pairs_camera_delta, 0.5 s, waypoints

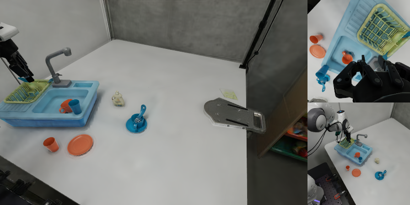R -529 -109 654, 12 67 73, -53 -58 61, 44. Camera 564, 1 -74 -67

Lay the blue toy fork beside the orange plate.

position x=-6 y=-31 z=+96 rotation rx=+4.9 ry=+28.1 rz=+15.6 grip=+1
